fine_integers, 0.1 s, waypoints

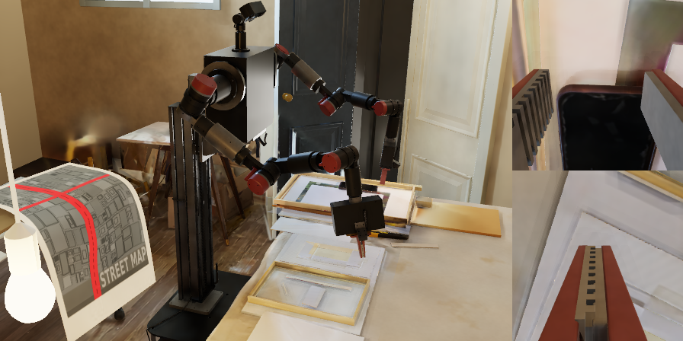R 597 -458 82, 18 -3 -98, -91 -39 -16, 0. L 565 196 69, -9 0 -100, 9 -100 0, 39. Base. Head 0 58. Camera 798 -1901 853, -32 88 -34, 94 34 0
59653,-45753,8167,-25408,16977,-2651,0,56545,19644,6924,-31344,-1482,1444,3944,0,0,0,1,10122

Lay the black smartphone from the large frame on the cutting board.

62580,-30544,7949,-26734,12371,-3587,0,56544,19645,6924,-31321,-1519,1465,3995,-4,-1,11,0,9949
